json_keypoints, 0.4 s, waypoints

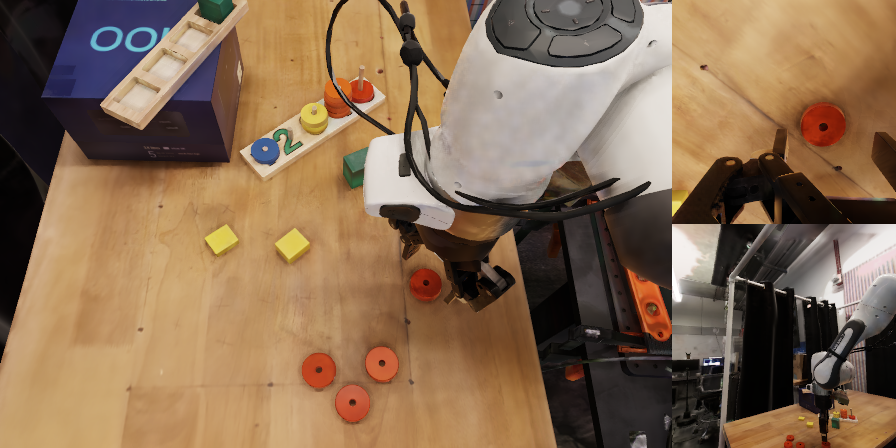R 441 120 42, 0 0 -100, -71 71 0, 59. Camera 530 328 552, 4 -45 -89, -100 -9 0
{"arm": {"points": [440.7, 120.1, 162.4, 469.0, 92.2, 42.5, 413.1, 148.2, 42.4]}}

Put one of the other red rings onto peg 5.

{"arm": {"points": [440.2, 119.0, 132.9, 468.4, 90.6, 12.9, 411.9, 147.2, 12.9]}}
